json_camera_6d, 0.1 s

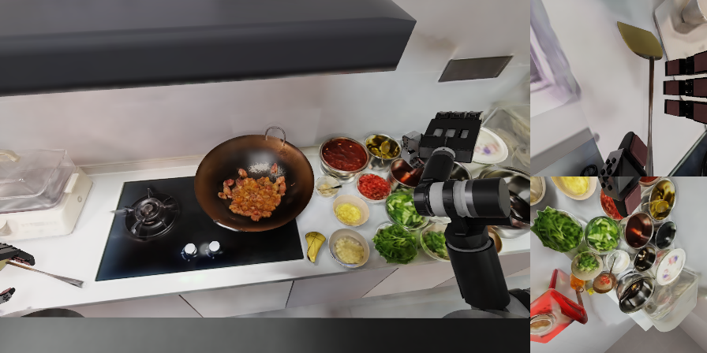R 498 -55 756, -12 -22 97, 99 -8 11, 117, tips -38 85 166, 69 210 227, 65 238 202, 65 257 170. L -816 342 814, 84 7 53, 44 46 -77, 80, tips -25 -97 160, -6 -181 188, -12 -202 162, -13 -221 132. Base. Camera 937, 0 -62 -79
{"right": {"position": [0.498, -0.055, 0.756], "rotation": [-0.051, -0.973, -0.226, 0.991, -0.077, 0.108], "gripper": 0.117, "thumb": [-0.038, 0.085, 0.166], "index": [0.069, 0.210, 0.227], "middle": [0.065, 0.238, 0.202], "ring": [0.065, 0.257, 0.170]}, "left": {"position": [-0.816, 0.342, 0.814], "rotation": [0.302, -0.883, -0.359, 0.444, 0.463, -0.767], "gripper": 0.080, "thumb": [-0.025, -0.097, 0.160], "index": [-0.006, -0.181, 0.188], "middle": [-0.012, -0.202, 0.162], "ring": [-0.013, -0.221, 0.132]}, "base": [0.000, 0.000, 0.000]}

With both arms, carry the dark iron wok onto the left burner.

{"right": {"position": [0.498, -0.056, 0.756], "rotation": [-0.052, -0.973, -0.224, 0.991, -0.077, 0.107], "gripper": 0.117, "thumb": [-0.037, 0.085, 0.167], "index": [0.069, 0.210, 0.227], "middle": [0.065, 0.238, 0.202], "ring": [0.065, 0.257, 0.170]}, "left": {"position": [-0.815, 0.337, 0.817], "rotation": [0.321, -0.883, -0.342, 0.422, 0.456, -0.783], "gripper": 0.080, "thumb": [-0.025, -0.097, 0.159], "index": [-0.007, -0.180, 0.187], "middle": [-0.013, -0.202, 0.161], "ring": [-0.013, -0.220, 0.132]}, "base": [0.000, 0.000, 0.000]}
